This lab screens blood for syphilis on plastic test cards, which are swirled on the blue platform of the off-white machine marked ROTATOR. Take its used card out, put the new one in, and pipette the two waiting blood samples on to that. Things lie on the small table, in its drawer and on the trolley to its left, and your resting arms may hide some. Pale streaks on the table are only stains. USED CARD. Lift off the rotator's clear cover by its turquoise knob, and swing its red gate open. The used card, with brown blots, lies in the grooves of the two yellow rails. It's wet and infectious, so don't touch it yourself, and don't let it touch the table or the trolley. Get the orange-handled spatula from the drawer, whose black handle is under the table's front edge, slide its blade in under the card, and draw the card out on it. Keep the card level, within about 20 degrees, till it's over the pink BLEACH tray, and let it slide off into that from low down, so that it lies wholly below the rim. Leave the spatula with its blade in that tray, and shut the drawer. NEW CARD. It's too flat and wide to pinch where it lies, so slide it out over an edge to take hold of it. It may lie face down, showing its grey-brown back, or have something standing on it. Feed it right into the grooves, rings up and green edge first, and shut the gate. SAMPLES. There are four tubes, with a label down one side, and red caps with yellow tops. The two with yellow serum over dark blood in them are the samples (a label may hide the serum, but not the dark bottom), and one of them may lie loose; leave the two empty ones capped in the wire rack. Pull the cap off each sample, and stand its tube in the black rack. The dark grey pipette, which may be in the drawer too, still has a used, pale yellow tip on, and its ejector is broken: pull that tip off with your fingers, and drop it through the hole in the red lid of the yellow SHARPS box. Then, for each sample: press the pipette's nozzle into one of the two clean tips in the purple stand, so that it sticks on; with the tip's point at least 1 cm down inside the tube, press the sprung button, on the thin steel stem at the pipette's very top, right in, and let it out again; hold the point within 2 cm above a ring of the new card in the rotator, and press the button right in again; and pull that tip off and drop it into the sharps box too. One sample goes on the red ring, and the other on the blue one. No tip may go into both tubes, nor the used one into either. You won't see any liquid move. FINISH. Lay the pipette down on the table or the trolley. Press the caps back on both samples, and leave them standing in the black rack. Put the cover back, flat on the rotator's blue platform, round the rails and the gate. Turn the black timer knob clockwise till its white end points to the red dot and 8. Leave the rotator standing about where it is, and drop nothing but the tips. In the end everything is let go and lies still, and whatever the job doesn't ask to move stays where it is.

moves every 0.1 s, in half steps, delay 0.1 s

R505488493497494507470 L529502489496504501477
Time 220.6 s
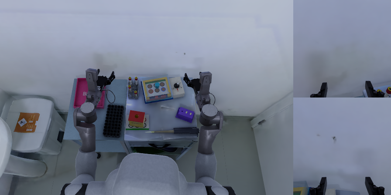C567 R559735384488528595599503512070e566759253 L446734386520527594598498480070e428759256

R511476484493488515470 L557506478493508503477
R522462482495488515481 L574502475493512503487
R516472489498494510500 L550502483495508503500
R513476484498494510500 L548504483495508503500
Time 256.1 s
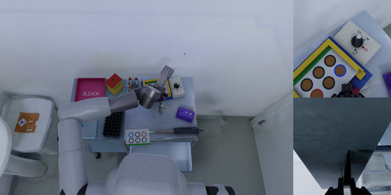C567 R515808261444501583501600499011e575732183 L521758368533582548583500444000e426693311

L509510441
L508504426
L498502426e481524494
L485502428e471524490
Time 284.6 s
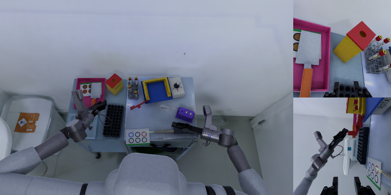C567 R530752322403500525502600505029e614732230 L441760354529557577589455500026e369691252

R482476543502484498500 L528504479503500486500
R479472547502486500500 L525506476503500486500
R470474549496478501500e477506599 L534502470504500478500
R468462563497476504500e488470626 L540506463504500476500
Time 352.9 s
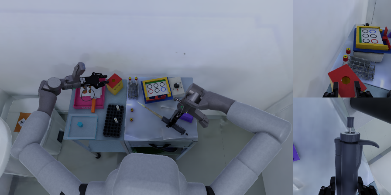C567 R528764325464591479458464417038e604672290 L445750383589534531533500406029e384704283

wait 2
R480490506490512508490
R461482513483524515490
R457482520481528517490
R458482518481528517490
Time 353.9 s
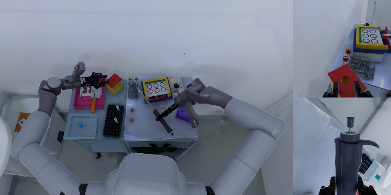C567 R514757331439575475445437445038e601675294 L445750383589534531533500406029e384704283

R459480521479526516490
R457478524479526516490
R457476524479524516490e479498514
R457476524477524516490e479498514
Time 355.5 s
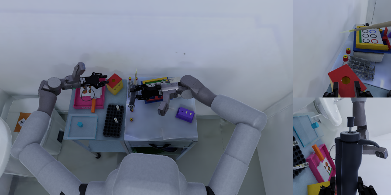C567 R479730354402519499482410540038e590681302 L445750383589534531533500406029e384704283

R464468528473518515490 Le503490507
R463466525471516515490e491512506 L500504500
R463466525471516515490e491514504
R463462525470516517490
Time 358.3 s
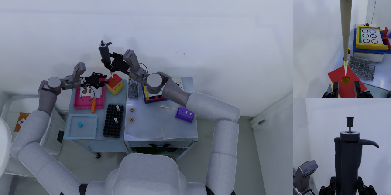C567 R450702386414501551551500586038e573688309 L446750384589534531533500406029e384703284

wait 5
R500512500
R500526500
R500536498 L515506505500502500500
R500540498 L531510510
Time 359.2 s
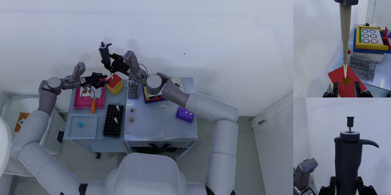C567 R450705386414500551551500586038e572689309 L446750384589534531533500406029e385703284

R500524500 L535512509
R500510500 L531514506
L528516505
L526516505
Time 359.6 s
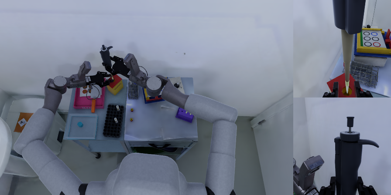C567 R450709386414501552552500586038e572691309 L452751386589534531533500406029e387704287

L514512503500502500471
L502506498500502500471
L498504498500500500484
L498504498
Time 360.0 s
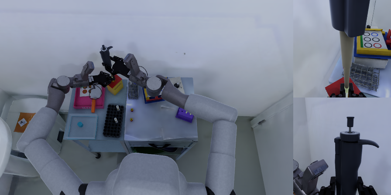C567 R450709386414501552552500586038e572691309 L455753387589534530532500405005e389705288

L498504498
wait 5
R500486500
R500474500
R500466500
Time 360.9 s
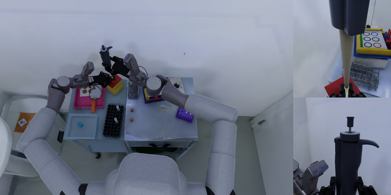C567 R449708386414501551551500586038e572691309 L455753387589534530532500405005e389705288

R502478502
R502486500e504504499
R502488500e504504499
R500486500
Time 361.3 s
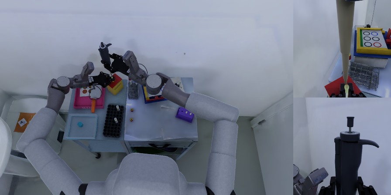C567 R449703386414500551551500586038e572689309 L455753386589534530532500405005e388705288

R500488500
R500484500
R502484500
R502490498
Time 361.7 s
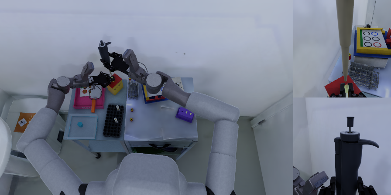C567 R449701386414500551551500586038e573689309 L455753386589534530532500405005e388705288

R500496498
hold
hold
hold
L500500500500500500520
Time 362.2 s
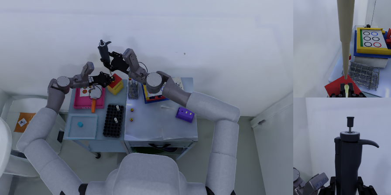C567 R449700386414500551551500586038e573688309 L455753386589534530532500405005e388705288

L500500500500500500520
L500500500500500500515
hold
hold
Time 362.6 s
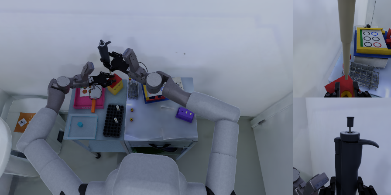C567 R449700386414501551551500586038e573688309 L455753386589534530532500405023e388705288

hold
hold
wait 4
L484488479500500500526
L467476457498498498526
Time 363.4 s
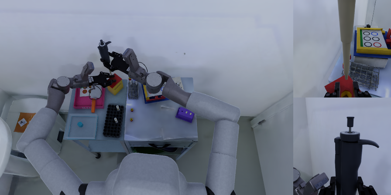C567 R449700386414501551551500586038e573688309 L454753386589534530532500405028e388705287

L463474460498498498516
R528504491 L500486459
R557508480 L533494453501500496500
R571510479 L545500445
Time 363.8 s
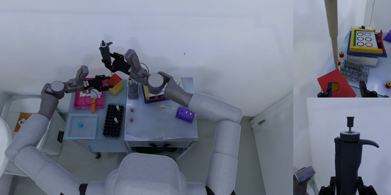C567 R453700384414501551551500586038e576688308 L452749378589532531533499406049e381702279

R548508485 L530506459
R546508482 L537506468500500498500
R554510472e556516472 L550506471
R567514470e566518466 L562508463
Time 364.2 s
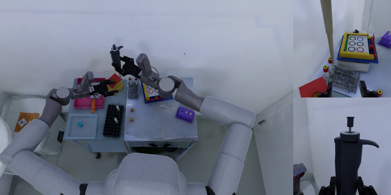C567 R464702380414500551551500586038e587688303 L460749371590530532534499406049e378701275

R545512478 L542504473
R545512478 L543506476500502498500
R555512470 L551508477e502516498
R567516470 L565510468
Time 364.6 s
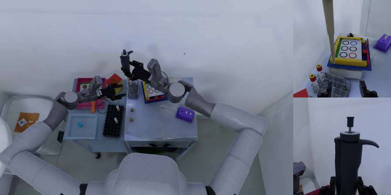C567 R475703375414500551551500586038e597690298 L470750366590530532534499406049e378702274

R543512478 L547502478
R543512480 L545502478
R556512472 L553506478502502498500
R570516473e551518447 L567506468
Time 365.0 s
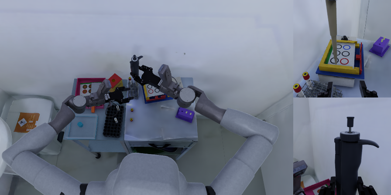C567 R485705370414500551551500586038e606691290 L480751362590529532534500406049e378704275

R546512480e534518462 L545508476
R546512484 L544506474
R555512476 L552510473
R569514479 L566510464
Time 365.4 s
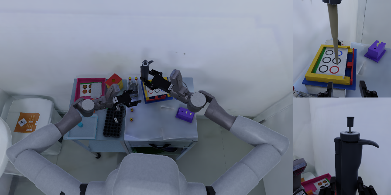C567 R496707366414500551551500586038e614692282 L490752358590529532533500406049e380706277

R548512485 L544508474e509522504
R548512485 L544506474500502498500e510524502
R557512476 L552504473
R572516477 L564506463
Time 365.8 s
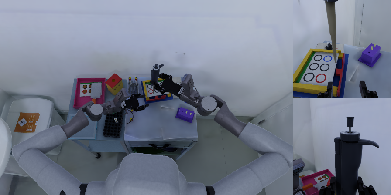C567 R508709362414500551551500586038e620692272 L500754353591528532533500406049e383710278

R548512485 L544506474
R546512484 L544508472500500498500
R556512474 L552508473
R570516475 L566508462
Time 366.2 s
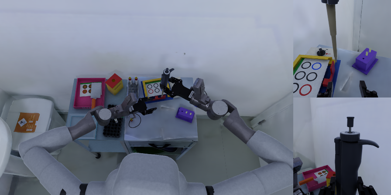C567 R519710358414500551551500586038e624692263 L510755348590527533534501406049e386713281

R548512483 L544504474
R546512482 L545504476
R556514474 L555506478
R568516474 L567504470500502498500e538538515
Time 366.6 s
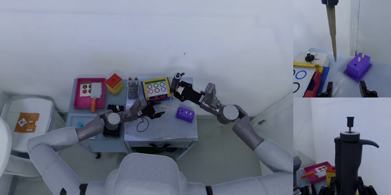C567 R530712353414500551551500586038e627692253 L520756343591527533534500406049e391717285

R548512483 L545504478e525530507
R550512483 L545500486
R558514474 L557500490
R565516478 L564498486
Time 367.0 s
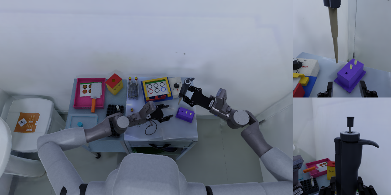C567 R540714348414500550550500586038e628691244 L531756339591527532533500406049e397722288

R548512483 L547500489
R533522488 L520502494
R524530490 L502504498
R520532492
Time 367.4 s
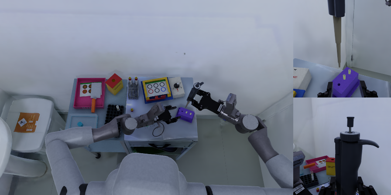C567 R549716345414500551551500586038e629691238 L539756338591526532533500406049e403725291

R516526493
R509524496
R504524499
R500522500
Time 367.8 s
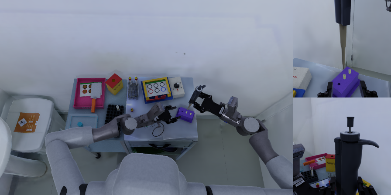C567 R552721344414500552552500586038e629691238 L539756338591526532533500406049e403725291

R498520500
R500520500
R500520500
R500514498
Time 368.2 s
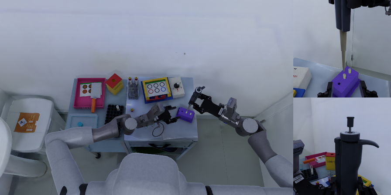C567 R552724344414500552552500586038e629691239 L539756338591526532533500406049e403725291

R498508498
R500504500
R500504500
R500504500
R498504500
R498504498
hold
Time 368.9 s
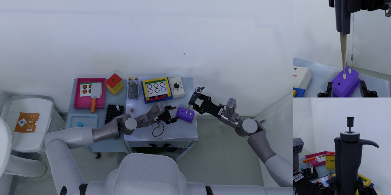C567 R552725344414500552552500586038e629691239 L539756338591526532533500406049e403725291

hold
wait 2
R500504500
R502508500
R502514500
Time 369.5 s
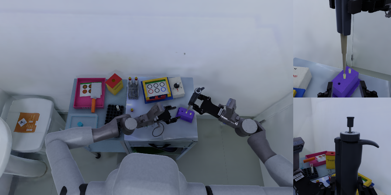C567 R552725344414500551551500586038e629691240 L539756338591526532533500406049e403725291

R502516500
R500516500
R500516502
R500510502
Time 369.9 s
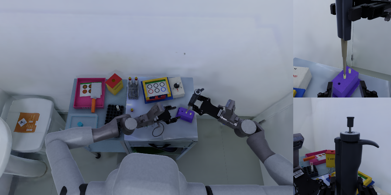C567 R552728344414500551551500586038e629692241 L539756338591526532533500406049e403725291

R502510500
R502514500
R500512500
R500512500
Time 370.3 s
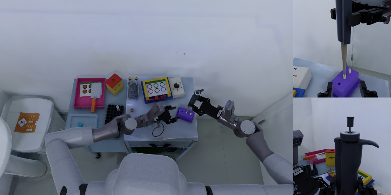C567 R552730344414500551551500586038e629692242 L539756338591526532533500406049e403725291

R500516500
R500512500
R500514500
R502520500
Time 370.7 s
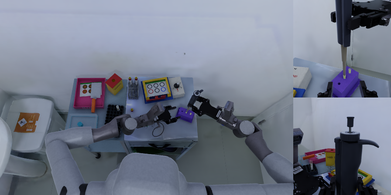C567 R552731344414499551551499586038e629692243 L539756338591526532533500406049e403725291

R500500500500500500490
R500500500
hold
hold
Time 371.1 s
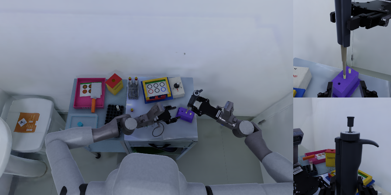C567 R551731344414499551551499586038e629692243 L539756338591526532533500406049e403725291

R500486500
R500470500
R500450500
R500438500
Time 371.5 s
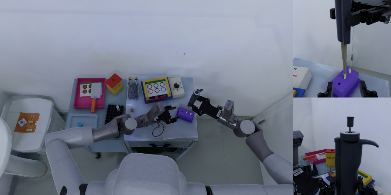C567 R551728344414500551551500586038e629692241 L539756338591526532533500406049e403725291

R502426500
R502420500
R500446502
R500478500
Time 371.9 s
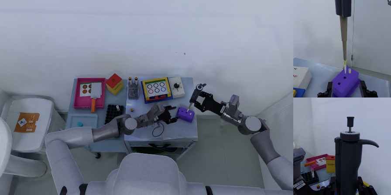C567 R552716344414500551551500586038e629691236 L539756338591526532533500406049e403725291

R500496500
hold
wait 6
L479478504501502496460
L458458508501502496460
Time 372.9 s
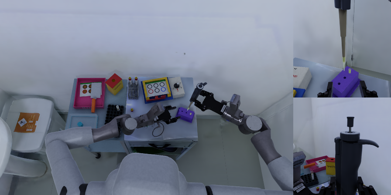C567 R551714344414500551551499586038e629691236 L538756337591526531533500405043e402724290

L448444515503500496464
L472462509503502496483
L470464509
L457454510501500496500
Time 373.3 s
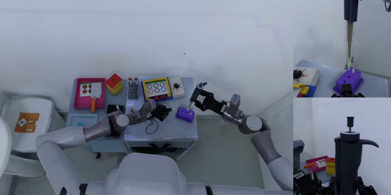C567 R551714344414500551551499586038e629691236 L530749339592524530532499405000e395719287

L448440517
L470462509
L472462509502502498500
L460454507501502496500
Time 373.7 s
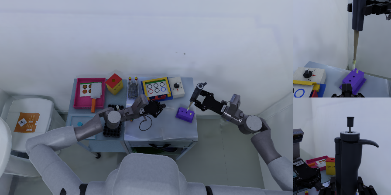C567 R551714344414500551551499586038e629691236 L522741341593522531531499405000e389715284

L448442517e467480469
L470462509e481492480
R470498507 L472464507501500496500
R441496511502498500490 L460456505
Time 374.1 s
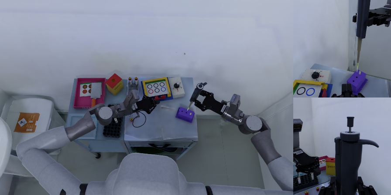C567 R551714344415499552552500585038e629691236 L514732343593520531531499405000e383711279

R423494510502494500490 L451446513503500496500
R450498507 L470460509
R448498504 L468462508
R437498510 L460452507501502496500
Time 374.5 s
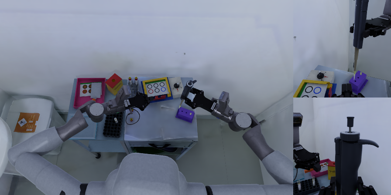C567 R540713347414499551551499586038e629691243 L506725344594519530531498405000e379707275

R422494505500494500490 L451444513
R449496502 L468462508
R449496502 L466462508504498499500
R437496508500498498490 L458454504503500496500
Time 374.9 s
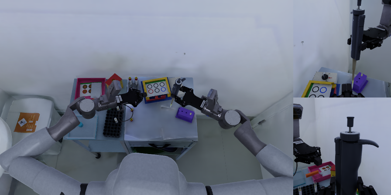C567 R528712348413499550550499587038e628692250 L499717346594517530531498405000e376703270

R420492503500492498490 L449444509
R449494502 L468462508
R449494501 L468462508503498496500
R436494504500498500490 L458454504
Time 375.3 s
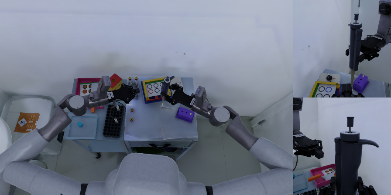C567 R517711350412499548548499588038e625693259 L491709347594515530531498405000e373699265

R419490497500492500490e480518553 L448444508505500497500
R448494496e486518532 L466460506
R452496497500496500490 L468462506503498496500
R437498500500496500490 L459454502
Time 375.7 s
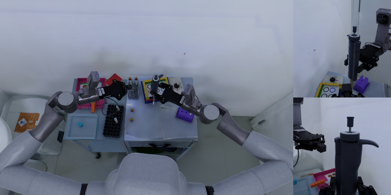C567 R505709350411499546546499589038e622695267 L483701347595512530530499405000e371696261

R423490496500492500490 L448446506503498496500
R452496497 L466462506
R451492499500496500490 L467462504503498496500
R438492503500496498490 L457452500503500494500
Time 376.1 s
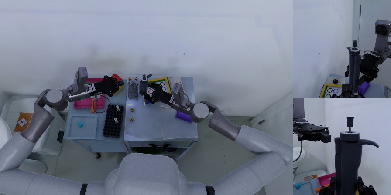C567 R493708350410500543543500590038e618696276 L475693348595510531531498405000e370694257

R425488498502494498490 L448444504505498495500
R451492501e473516534 L467464504
R451494499500496500490e472518531 L467464500503500496500
R438496503498496500490 L458454498503500494500
